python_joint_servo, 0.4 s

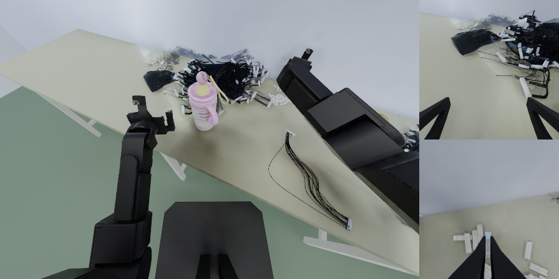R joints -50 22 42 -60 -39 -57 56, 746 -345 45, 52 -38 -77, -60 -80 -1, 6. L joints -2 -4 0 112 6 1 -40, 558 218 61, 94 -1 -34, -1 -100 3, 99. Torso joints 115. Base. Camera 218 24 447, 50 0 -86, -1 -100 0
right.servo_j([-0.874, 0.388, 0.732, -1.052, -0.685, -0.998, 0.973])
right.gripper.move(0.006)
left.servo_j([-0.032, -0.069, 0.008, 1.960, 0.096, 0.024, -0.703])
left.gripper.move(0.099)
torso.move(0.115)
base.move(0.000, 0.000, 0.000)

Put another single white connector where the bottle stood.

right.servo_j([-0.897, 0.325, 0.741, -0.970, -0.695, -0.935, 0.895])
right.gripper.move(0.002)
base.move(0.000, 0.000, 0.001)
